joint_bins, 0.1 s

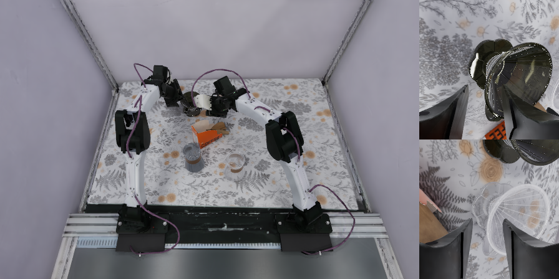R joints 31 134 115 -34 -14 -62, 497 17 87, 35 52 -78, 91 1 42, 41. L joints -6 138 119 -38 15 -26, 560 188 78, 50 -31 -81, 15 -89 44, 41. Camera -162 6 947, 50 4 -86, 1 -100 -4

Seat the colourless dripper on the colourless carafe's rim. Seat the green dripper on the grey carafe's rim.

128 128 128 128 128 128 114 128 128 128 127 128 128 112
